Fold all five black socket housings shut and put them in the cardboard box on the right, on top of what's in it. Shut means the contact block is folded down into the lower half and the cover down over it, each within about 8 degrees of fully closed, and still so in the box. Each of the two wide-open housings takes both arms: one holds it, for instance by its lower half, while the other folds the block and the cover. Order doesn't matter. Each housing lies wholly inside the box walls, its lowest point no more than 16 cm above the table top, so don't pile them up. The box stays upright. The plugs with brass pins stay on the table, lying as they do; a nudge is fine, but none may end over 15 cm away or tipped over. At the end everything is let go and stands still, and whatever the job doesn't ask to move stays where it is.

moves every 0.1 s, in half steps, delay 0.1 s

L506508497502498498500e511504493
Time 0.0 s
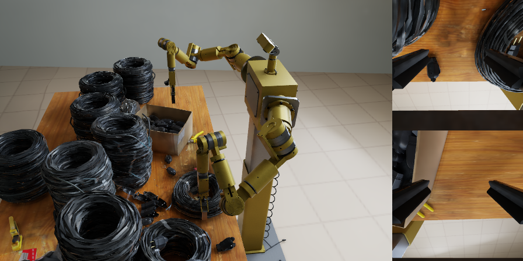C535 R461788753501600501492499600092e490735794 L510799518502600499490502599091e540752485

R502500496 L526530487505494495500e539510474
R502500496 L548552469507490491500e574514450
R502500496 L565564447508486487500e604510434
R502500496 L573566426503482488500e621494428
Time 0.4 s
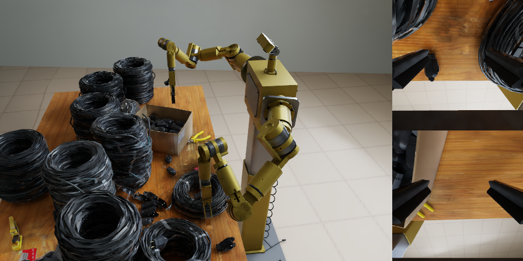C535 R461788753501600501492499600092e490735794 L516806515505600503485498599091e549753479

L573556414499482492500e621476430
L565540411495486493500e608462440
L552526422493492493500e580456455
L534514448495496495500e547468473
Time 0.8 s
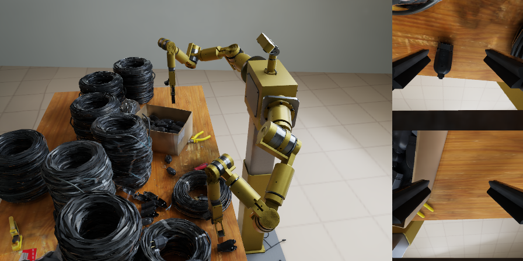C535 R461788753501600501492499600092e490735794 L527816499509600504475499597091e570749466

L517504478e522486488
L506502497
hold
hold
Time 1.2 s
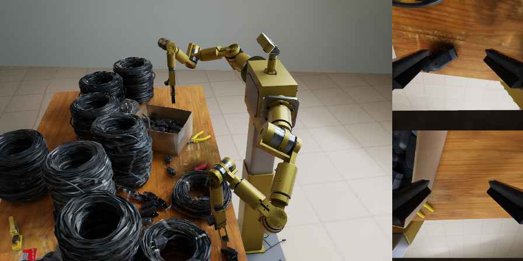C535 R461788753501600501492499600092e490735794 L530817495510599502474501596091e576746463

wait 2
Le502500498
L502500500502508500500e504500498
L504500498504518502500e508502499
L506500499504522502500e512504499
L510502499506528501500e514502500
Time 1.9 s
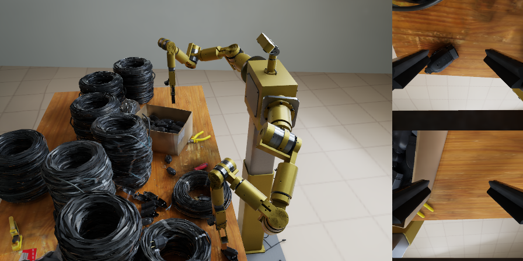C535 R461788753501600501492499600092e490735794 L531817494510599503482499598091e577746463

L510502499508534503500e516502498
L510502497508536503500e520504498
L513502495506540503500e518504498
L513500493505542505500e520504498
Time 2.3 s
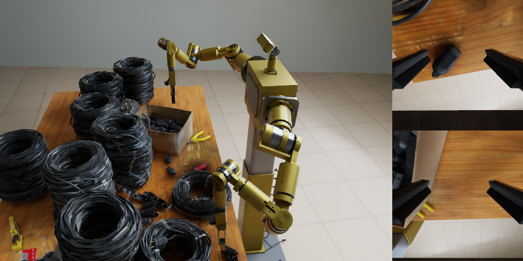C535 R461788753501600501492499600092e490735794 L532817493509599505510494599091e581747463

L513500493507544505500e524502499
L515502494508544503500e524502499
L515502492506540503500e522500499
L513500491505540505500e524500499
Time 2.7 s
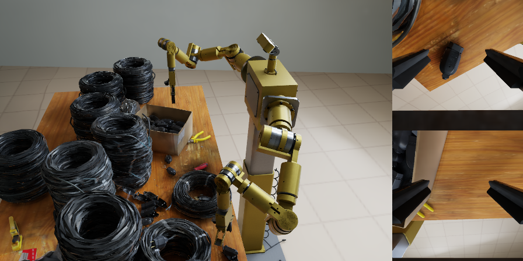C535 R461788753501600501492499600092e490735794 L535817492507599507543490590091e585747462

L513500491504538504500e524500499
L513500491504532504500e522500499
L511498491504530504500e520500500
L509500493502524502500e514500500
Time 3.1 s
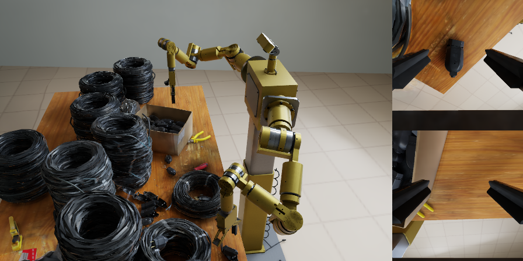C535 R461788753501600501492499600092e490735794 L537816490506599508566490574091e590747462

L507500495502516502500e510500499
L504500496502510502500e508500499
Le504500500
hold
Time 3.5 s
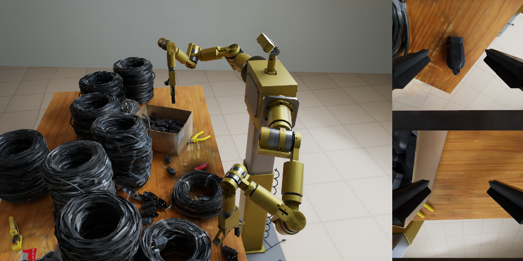C535 R461788753501600501492499600092e490735794 L538816489505599509574490567091e592747462

hold
hold
hold
L496508502500502500470
L494514503500502500470
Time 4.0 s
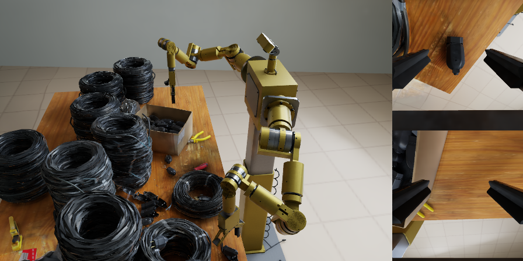C535 R461788753501600501492499600092e490735794 L538817489505599509574490566087e592747462

L496518504500504500478
L494518503
L494518503500504498500
L498518504
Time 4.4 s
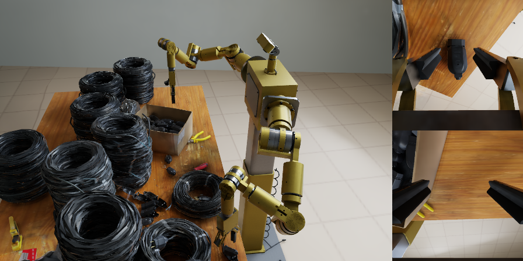C535 R461788753501600501492499600092e490735794 L537820489506599508576490564059e591749463

L498518502
L502518502
L504516502
L504516502
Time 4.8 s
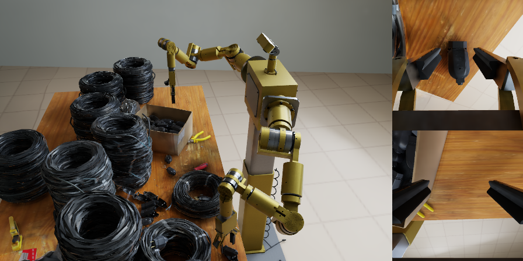C535 R461788753501600501492499600092e490735794 L536823490506599508577490564059e591750464

L502514502
L502510502
L502510500
L502510500
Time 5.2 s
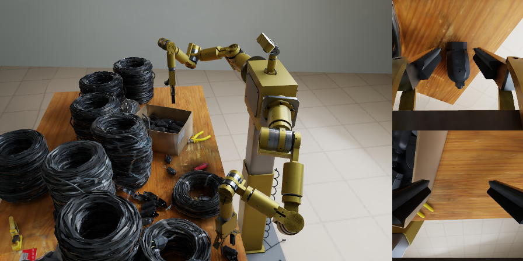C535 R461788753501600501492499600092e490735794 L536826490506599509577490564059e592752464

L502510502
L500508502
L500508500
L502506500
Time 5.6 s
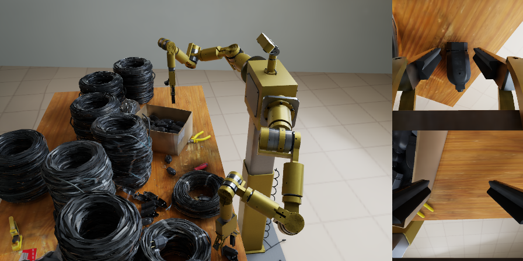C535 R461788753501600501492499600092e490735794 L536828490506599509577490564059e592752465

L502506500
L500506500
L500504502
L502504500
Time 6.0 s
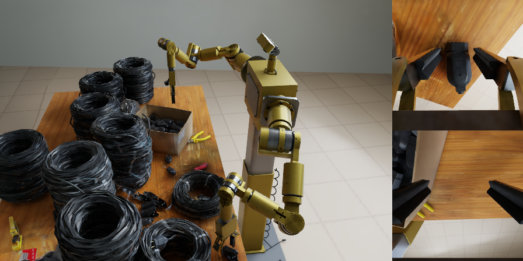C535 R461788753501600501492499600092e490735794 L536829490506599509577490564059e593753465

L502506500
L502506500
L500506502
L500506500
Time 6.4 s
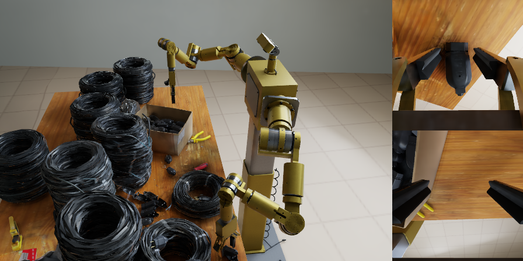C535 R461788753501600501492499600092e490735794 L537830490506599509577490564059e593753465

L500504500
L502504502
L502506502
L500504500
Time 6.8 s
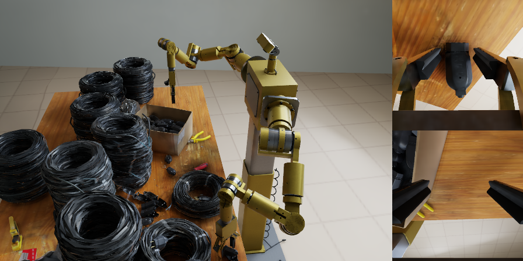C535 R461788753501600501492499600092e490735794 L537831490506599509576490564059e593754466

hold
hold
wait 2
L500500500500500500471
L500498500500500500471
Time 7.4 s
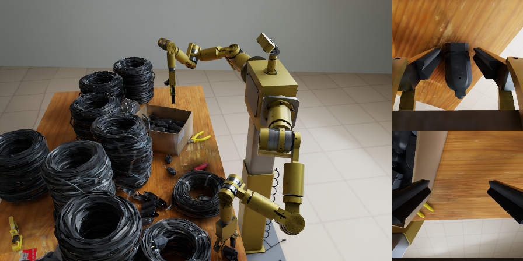C535 R461788753501600501492499600092e490735794 L537831490506599509577490564054e594754466

L500498500500500500480
L500500500500500500487
L500484504500500500487
L497466506500500500487
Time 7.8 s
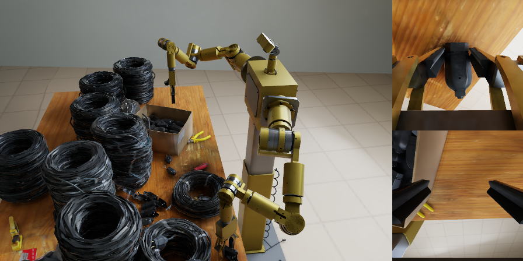C535 R461788753501600501492499600092e490735794 L537831491506599509576490564044e593754466

L486446518
L480432532
L471424543
L464422550
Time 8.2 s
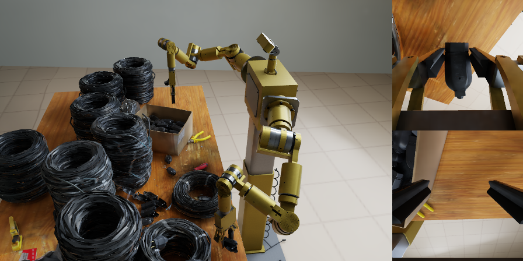C535 R461788753501600501492499600092e490735794 L536820497507599509576488564044e586751464

L470450531
L479482508499502506490
hold
hold
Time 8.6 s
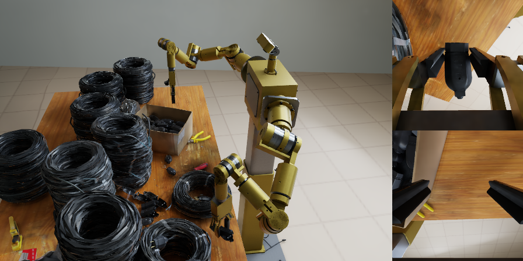C535 R461788753501600501492499600092e490735794 L532812502506599509577490564044e577749464

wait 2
R495500489498500502500e498500496
R483498456493502505500e492500483
R466494409487506511500e484496462
R454486364480508514500e477492443
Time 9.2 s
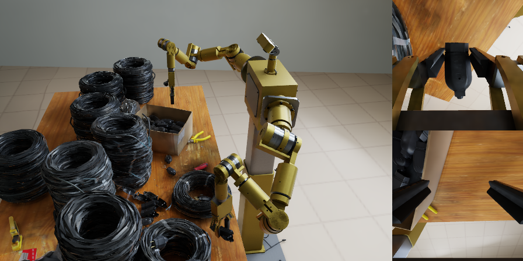C535 R459788747498600497494502600092e489735791 L532812502506599509577490564044e577749464

R450474325476508517500e473486424
R452456289472508519500e471478408
R464438262466508518500e472468396
R482418242461506520500e477458389
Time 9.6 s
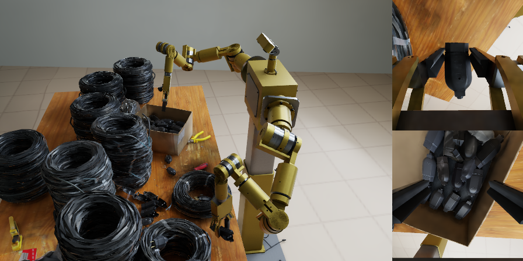C535 R448782709485597479501521598092e484732776 L532812502506599509577490564044e577749464

R503402235461506520500e483448385
R529388236462502518500e490436382
R554382247462500516500e499430385
R576382263462498512500e511428391
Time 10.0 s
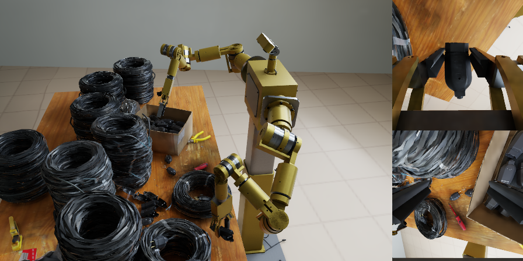C535 R449762655471584454503549587092e481721753 L532812502506599509577490564044e577749464

R594388288465494510500e518430399
R602400317471492509500e524432412
R602416349475492507500e527438423
R593432380479492508500e527450439
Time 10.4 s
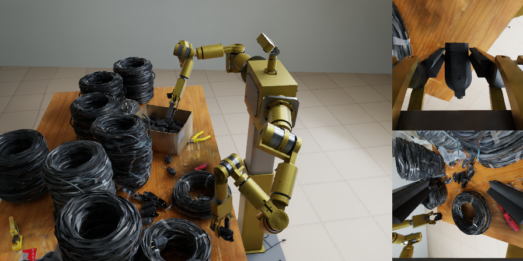C535 R467740613468568434499569572092e484708734 L532812502506599509577490564044e577749464

R572454418485494506500e521464456
R546474453492496503500e513476473
R518490482e505490491
R502498496
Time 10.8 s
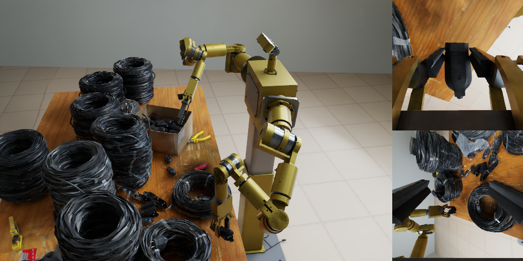C535 R480732598468560427494576565092e488702726 L532812502506599509577490564044e577749464

hold
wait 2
L485482522504494498490
L469466545508488497490
L445448560510484499490
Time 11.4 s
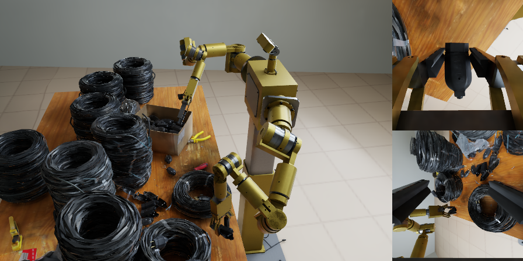C535 R479732598468560427494576565092e488701726 L531810504507599511574488566044e573749465

L433440571512482497490
L425436574514482500490
L425436576514482500490
L429436574514482498490
